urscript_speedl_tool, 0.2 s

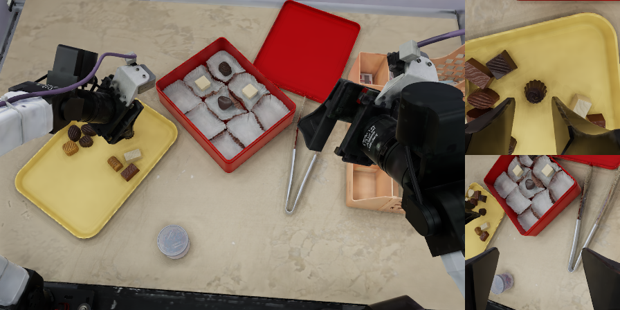R 154 545 274, -28 56 78, 90 43 2, 87. L -223 761 387, 39 84 38, 66 3 -75, 41. Camera 808, 1 92 39, 100 -1 0

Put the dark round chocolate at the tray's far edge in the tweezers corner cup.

speedl(in_tool([0.000, 0.000, 0.000, 0.00, 0.00, 0.00]), a=5) # right
rq_move(0) # right
speedl(in_tool([-0.003, 0.001, 0.003, 0.00, -0.01, 0.00]), a=5) # left
rq_move(135) # left
